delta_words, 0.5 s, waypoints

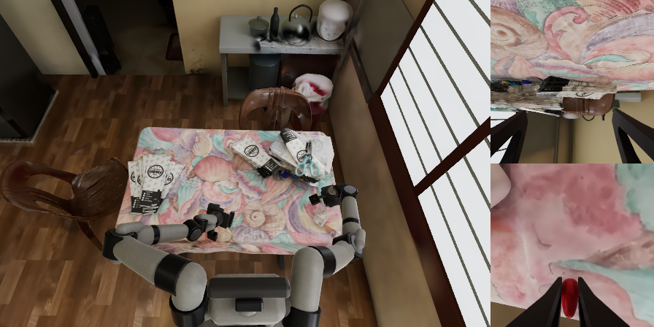R 430 1296 608, 0 100 -2, -27 2 96, 14. L -59 1195 526, 36 65 67, -90 6 43, 73. Camera 1318, 2 84 54, 100 -2 0

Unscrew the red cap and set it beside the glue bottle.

R left 1 down 1 away 4 tipaway 1 ccw 1 close 14 L left 9 up 1 away 4 ccw 1 close 1
